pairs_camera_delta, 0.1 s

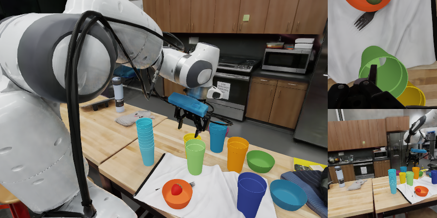R 97 93 761, -14 88 46, -79 -38 48, 74. Camera 660, -5 -90 -43

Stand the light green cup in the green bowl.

position x=+1 y=+2 z=+25 rotation rx=-2.2 ry=+0.1 rz=-6.9 grip=-32
